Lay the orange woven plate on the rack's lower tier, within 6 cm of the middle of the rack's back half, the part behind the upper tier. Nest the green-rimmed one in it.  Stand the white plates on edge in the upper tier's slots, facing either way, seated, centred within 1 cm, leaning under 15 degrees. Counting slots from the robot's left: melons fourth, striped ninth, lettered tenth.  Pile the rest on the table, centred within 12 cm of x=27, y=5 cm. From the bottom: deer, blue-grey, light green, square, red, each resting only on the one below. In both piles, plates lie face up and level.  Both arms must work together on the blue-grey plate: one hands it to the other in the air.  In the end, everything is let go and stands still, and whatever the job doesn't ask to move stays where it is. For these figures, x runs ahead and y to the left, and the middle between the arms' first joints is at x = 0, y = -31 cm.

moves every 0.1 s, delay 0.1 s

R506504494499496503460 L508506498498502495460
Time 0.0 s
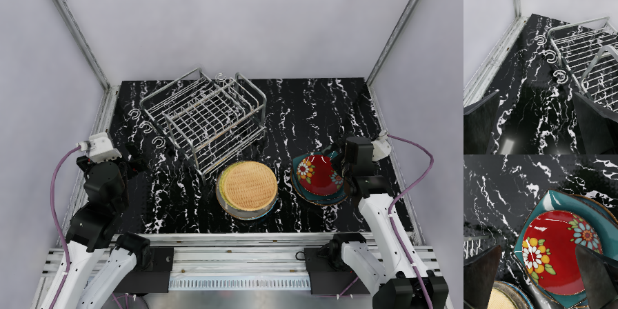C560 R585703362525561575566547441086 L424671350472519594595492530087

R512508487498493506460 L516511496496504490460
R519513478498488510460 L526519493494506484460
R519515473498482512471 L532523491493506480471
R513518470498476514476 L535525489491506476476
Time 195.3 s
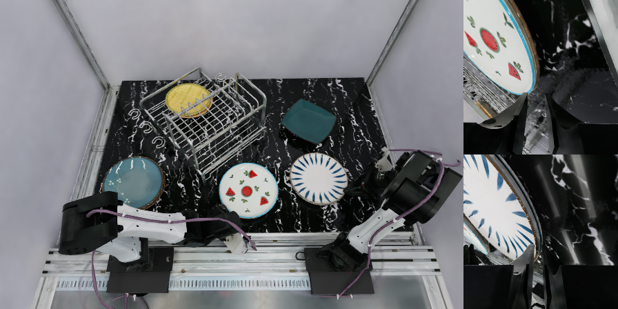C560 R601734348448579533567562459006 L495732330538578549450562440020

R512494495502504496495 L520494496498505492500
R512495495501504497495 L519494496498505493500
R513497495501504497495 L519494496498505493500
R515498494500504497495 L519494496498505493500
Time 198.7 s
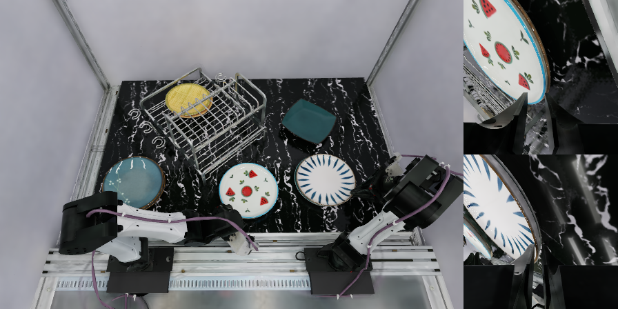C560 R606734346451578538563562454005 L500731329545576546452565441020

L497489484499498494490
L497482475498496491493
L495478470497493489500
L494483474496487493500
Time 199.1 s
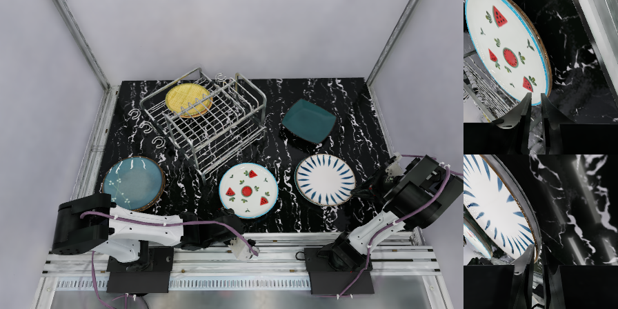C560 R606734346451578538563562454005 L502727324552573545455568442010

L496489479495482496500
L505493487495476501500
L512496492495472503500
L515500496495469505500
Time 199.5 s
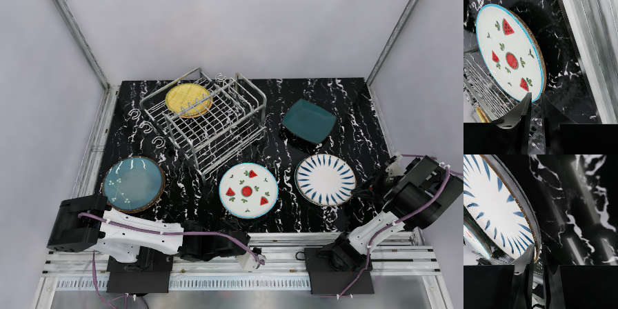C560 R606734346452579538564562454005 L506722316551573546465566434010

L513502498496468506500
L510501500496468506500
L509500501497468506500
L507500503498468506500
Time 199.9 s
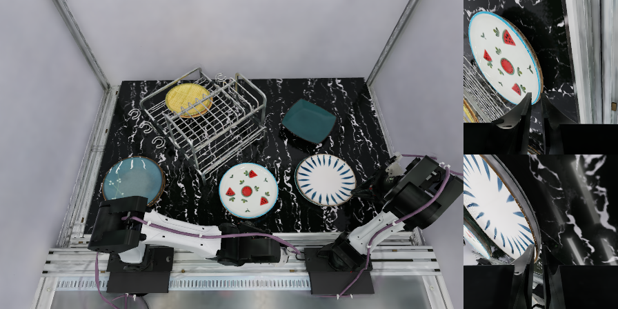C560 R606734346452579538564562454005 L517723314536578552481561423010

L506500505499468506500
L501502507500471506500
L496502511500474507500
R500496500502499498495 L487504516501478508500
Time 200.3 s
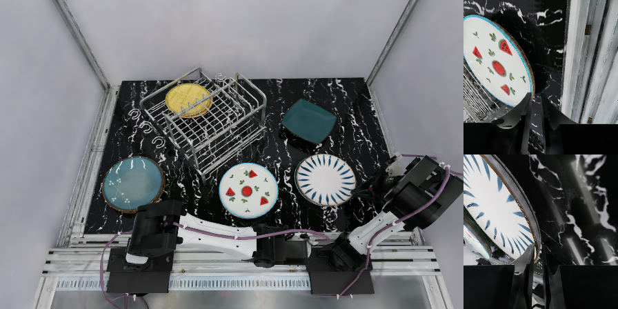C560 R606734346452579538564562454005 L526725313519581555501556417010

R500492500503500496495 L484505519502482508500
R500492500503500496495 L482503515503487507500
R500493498502502498495 L482503513503491507500
R497495496501503502495 L485501512504493506500
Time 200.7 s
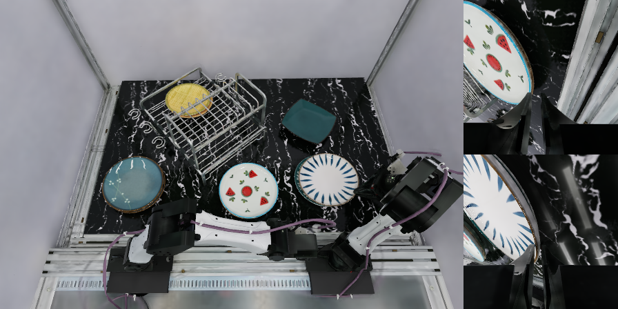C560 R609732346458581540570557457005 L525727316509582556509555417010

R496497495500505504495 L487501513504494505500
R495497495500505504495 L488500513504494505500
R496499494500505505495 L488501513504494505500
R496501494499506507495 L489500513504494505500
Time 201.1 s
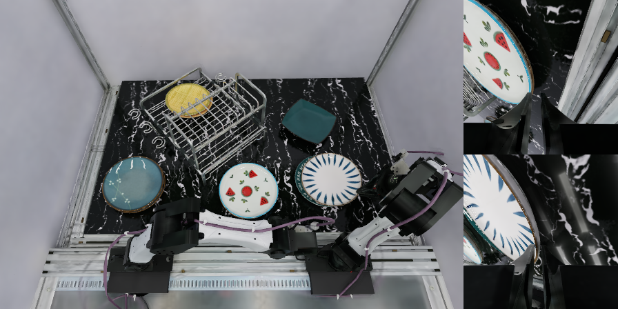C560 R611731346461582542571556457005 L524729318506583556510555417010

R496504493498506508495 L489500513504494505500
R493504495498505508495 L489499512504495505500
R491504496498504508495 L488497510504495504500
R490503497498503508495 L489495508504496504500
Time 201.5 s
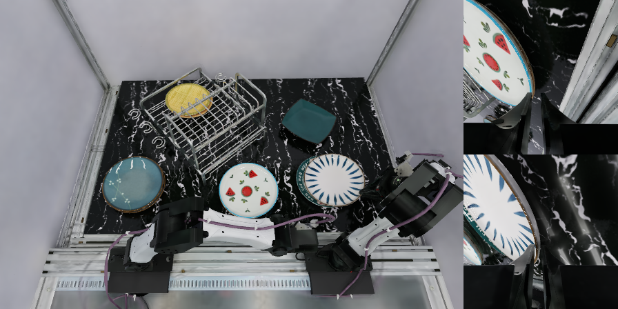C560 R612731345462582543569556455005 L524730319504583556511555417010

R489504497498503508495 L489495507504496504500
R489504497498503508495 L489495507504497504500
R489504497498503508495 L489495507504497503500
R489504497498503508495 L489495507504497504500
R489504497498503508495 L489495507504497504500
R489504497498503508495 L489495507504497504500
R490503498498503507495 L489495507504497503500
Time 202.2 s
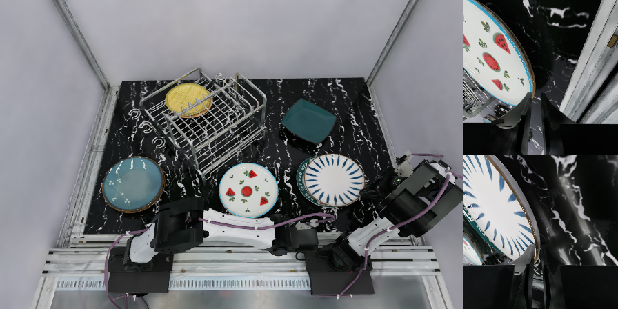C560 R612731344461581543568557454005 L524730319504583556511555417010

R490502498499502506495 L489495507504497504500
R493500499499501504495 L490496507503497503500
R494499499499501503495 L490496506503497503500
R495499499499501503495 L491496506503497502500
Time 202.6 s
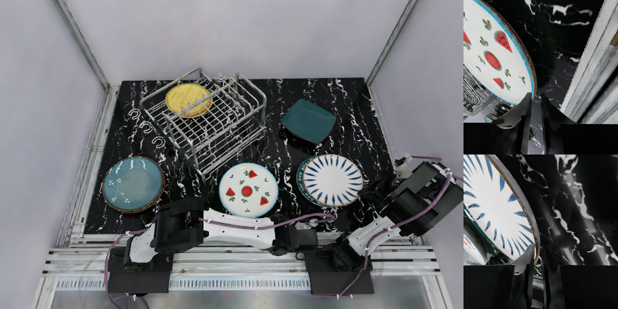C560 R611732344460580543566559453005 L523730320503582557510556418010

R495499499499501503495 L492496505503497502500
R495499499499501503495 L492496505503497502500
R495499499499501503495 L492496505503497502500
R495499499499501503495 L492496505503497503500
R495499499499501503495 L492497505503498503500
R495499499499501503495 L493497505502498502500
R496499500 L495498504
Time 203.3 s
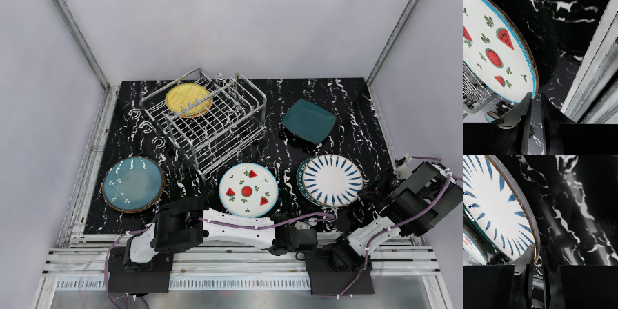C560 R611732344459580543565559452005 L523729320502582558511557419010

R497499500 L495498504
R497499500 L495498503
R497499500 L495498503
R498499500 L495498503
R498498501 L495498503
R498498501 L495498503
R496500498499500502515 L495500505502498502500
R493502496498500503516 L495502506501498502500
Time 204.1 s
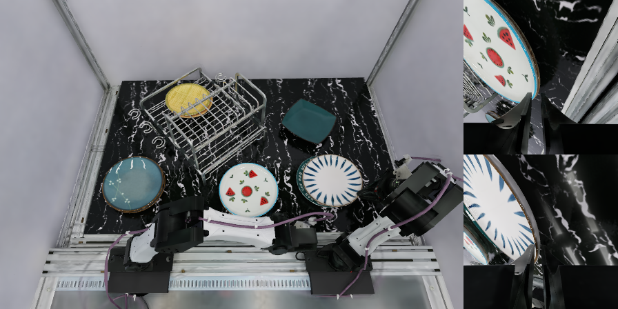C560 R610732344459580543565559452005 L522729321501581558511558419010

R491504494498500504514 L495505507501498503500
R489505492497500505500 L496508508500498503500
R491506496497499505500 L496509507500498504500
R492507500497498505500 L497509506500498503500
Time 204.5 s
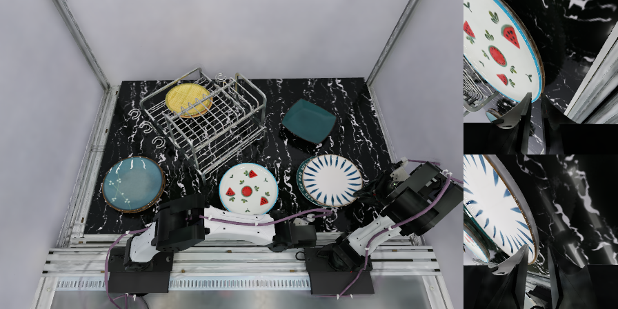C560 R608734342456580541562560450019 L521730323498581559513558420010

R492507503497496504500 L499506504
R492505506498495503500 L501503502
R494502508499494501500
R495501509499494500500
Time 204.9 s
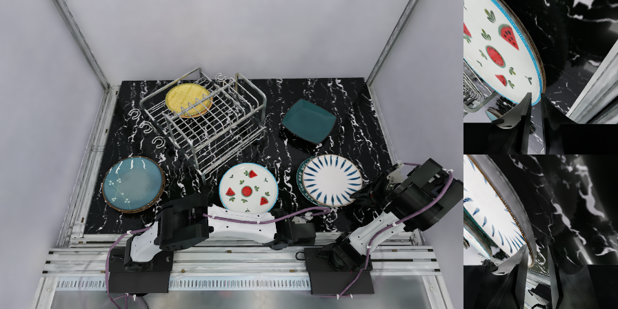C560 R605737342451578537560562449019 L520732324496581558512559420010

R497500511500494500500
R499500511500494499500
R501499509500496499500
R503498508501497498500
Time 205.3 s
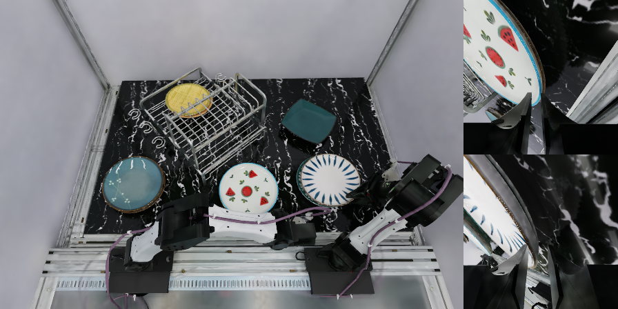C560 R603738343447578534560563451019 L520732324496581559512559420010

R504497506501498497500
R505497506501498497500
R505497506501498497500
R505497506501498497500
R505497506501498497500
R505497506501498497500
R504497506501498497500
R502498503
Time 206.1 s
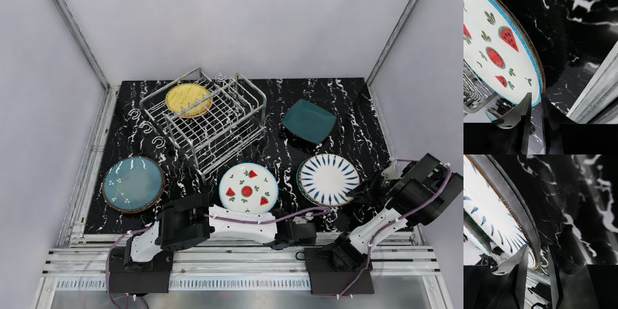C560 R604737344448578535562562452019 L520732324496581559512559420010

hold
hold
hold
R506497502500496499500 L500502501500500501500
R510493506500493499500 L500504501
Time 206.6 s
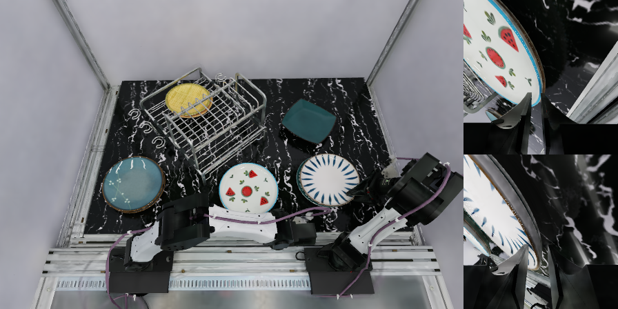C560 R604737345448578534563562453019 L520732324496581559512559420010

R513492511501487498500 L500507503500499502500
R510493512501482498500 L499508504
R502496505499484500500 L499506504
R499498502498483500500 L499504504500498501500
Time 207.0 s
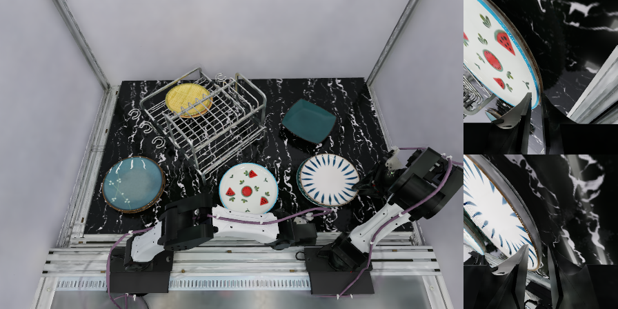C560 R610735351448580530570560463019 L520734325494581558512559420010

R498499500498484501500 L499503504
R499499502499483500500 L500504504
R499499502499486500500 L498503503
R497500500498487501500 L499502502
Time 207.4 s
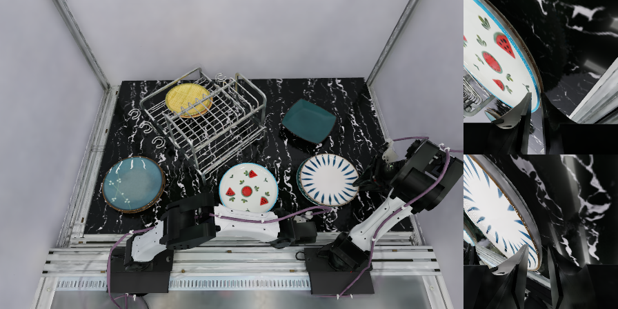C560 R610735354445580522575560472019 L520735326493581558512559420010

R497501500498488501500
R497502499498490502500
R495504497497492502500
R494504495497494503500
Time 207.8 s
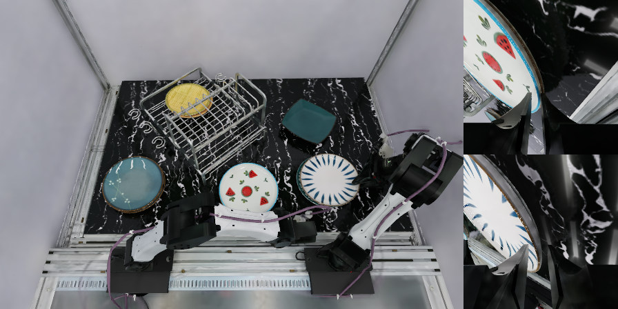C560 R610735355443580517578559478019 L520735326493581558513559420010

R494503495497496502500
R496502495498497502500
R497500495498497501500
R498500495499498501500
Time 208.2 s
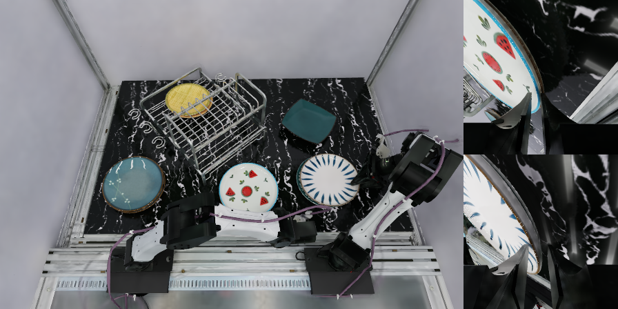C560 R609736355442580515578560480019 L520735326493581558513559420010

R498500496
R497499496
R498499496
R498499496
R498499496
R498499496
R497499496
R498500496
R498500497
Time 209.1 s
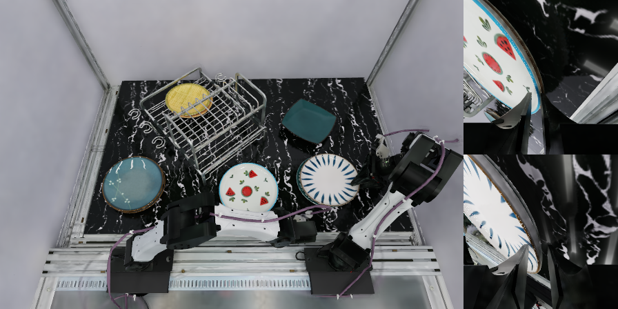C560 R609736355442580514578560480019 L521735326493581558513559420010

R498500497
R498500497
R498500497
R498500498
R498500498
R499500498
R499500498
R499500498
R499500498
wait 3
R499500499499500501480 L499501500500500501490
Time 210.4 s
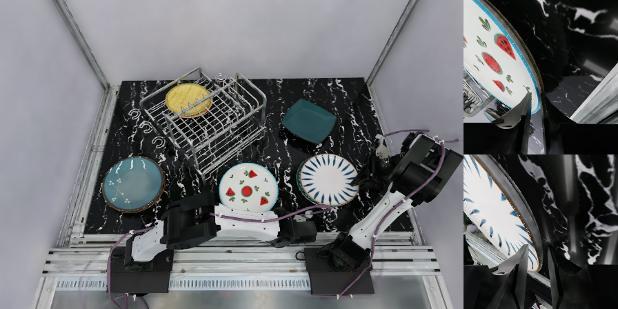C560 R609736354441580513577560480019 L521735326493581558513559420010

R499501499499500501480 L499500500500500501490
R499501499499500501488 L499500500500500501495
R500501500500500500492
R501501500500500500492
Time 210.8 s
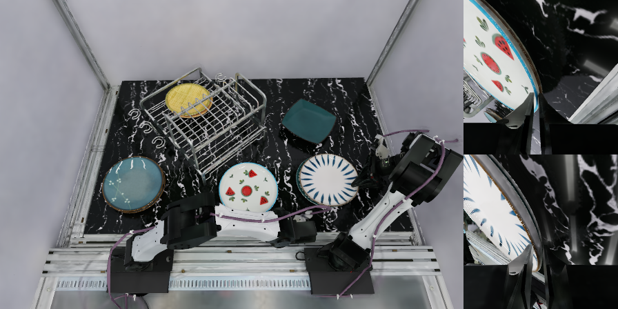C560 R609736354441579513577561480008 L521736326493581558513559420005

R501501500500500500492
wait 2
R500497499501503503492 L500494499500500500497
R499493497502506506492 L501490498500501498497
R498487495503510509492 L502486495500502497497
R496482494505513512492 L503483492500503496497
R495480494505515512493 L503483488500504496497
R493478495506515512494 L504483486500504496497
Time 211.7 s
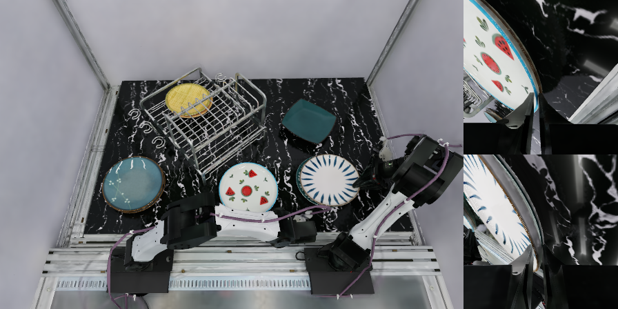C560 R609734352436575518570567474006 L520735326493581559513559420005

R492476498506513510494 L505483485500505496497
R492475501507512509495 L506484485500504496497
R490473503508512509495 L506486484499504496497
R488471504508512511495 L506488483499504496497
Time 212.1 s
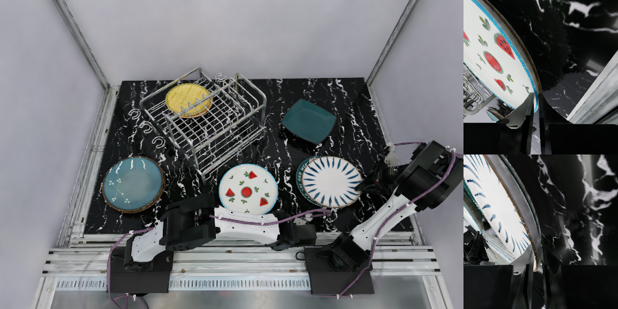C560 R610734349436574522568568470006 L520735325493580560511560421004

R487469504508513512495 L507490483498505496497
R487469505508514512495 L507491483498505497497
R488471505507513511495 L506491484497504497497
R489473506506511511495 L506491485497504497497
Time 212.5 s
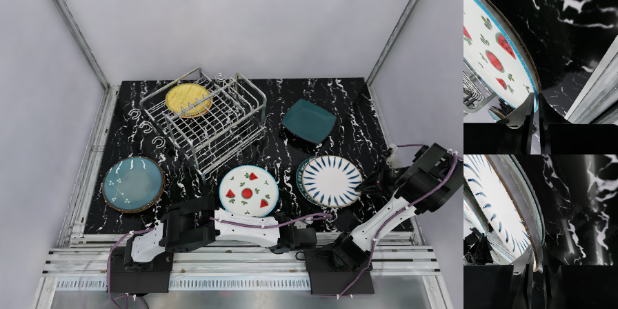C560 R609732348436572526565570469006 L520734323493579561509561422004

R490475508506510510495 L506491486497504496497
R490476508506510510495 L506492487497504496497
R490476508506510510495 L506492487497504496497
R490476508506509510495 L506492487497503496497
R490476508506509510495 L506492487496503496497
R490476508506509510495 L506492487496503496497
R490476508505509510495 L506492487496503496497
R490476508505509510495 L506492487496503496497
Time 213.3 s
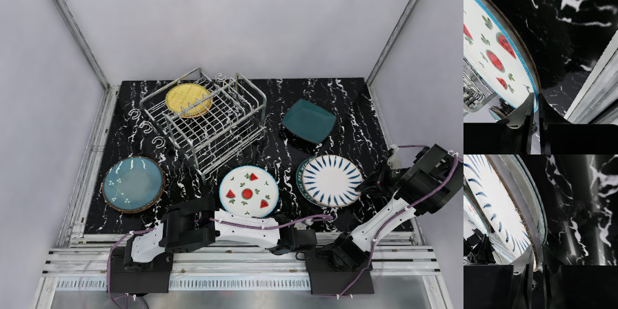C560 R609731348435571528564570469006 L520734323494579561509562422004

R490477507505509509495 L506492487496503496497
R491479507505509509495 L506492487496503496497
R491480507505508508495 L506493490497503497497
R491481507505508509495 L505495494498502497497
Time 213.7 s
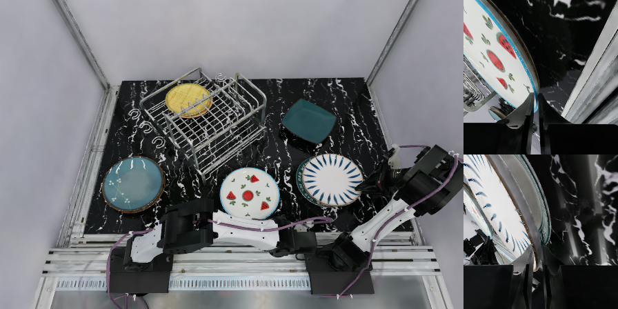C560 R608730348435571529563571469006 L521733320496580559508560420004

R492482507504508509495 L503497500
R492482507504508508495 L502499503
R492482507504507508495 L502499504
R492482507504507508495 L502499504
R492482507504507508495 L502499504
R492482507504507508495 L502499504
R492482507504507508495 L502499504
R492482507504507508495 L502500504
R492482507504507508495 L502500503
R492483507504507508495 L502500502
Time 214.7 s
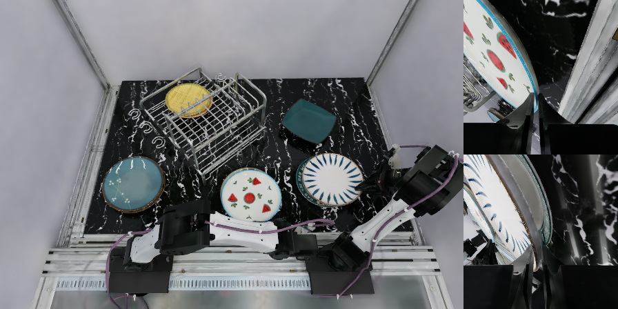C560 R608729348435570529562571468006 L521733319497581559507559419004

R493486507504506507495 L503500502
R495491506504504505495 L503500502
R496495505503503504495 L503500502
R496496504503502503495 L503500502
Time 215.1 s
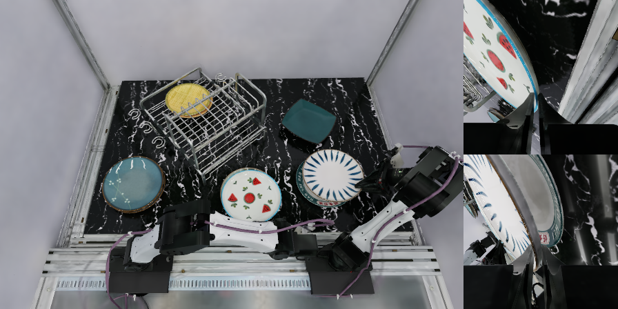C560 R607726349434567533559574467006 L521732319497581559507559419004

R497497504503502503495 L503500502
R497497504503502503495 L503500502
R497497504503502503495 L503500502
R497497504503502503495 L503500502
R495485507503502502495 L502502504500499500517
R494472509504503501495 L502505506500498500517
R491459514507503499495 L502507509500497501515
R489450518509503497495 L499508510500497503500
